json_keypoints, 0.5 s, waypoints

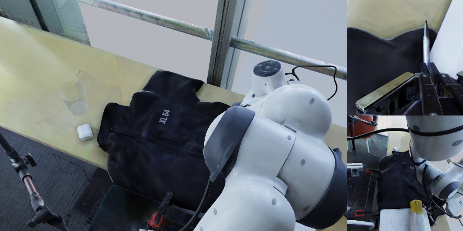R 676 -108 48, 5 -33 -94, -86 -49 12, 8. Camera 54 -2 1036, 48 21 -85, 40 -92 0
{"arm": {"points": [670.1, -68.0, 161.2, 688.3, -101.0, 46.5, 664.4, -114.6, 49.9]}}

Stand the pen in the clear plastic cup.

{"arm": {"points": [655.5, -1.9, 263.3, 666.2, -31.8, 147.2, 648.0, -39.9, 149.3]}}
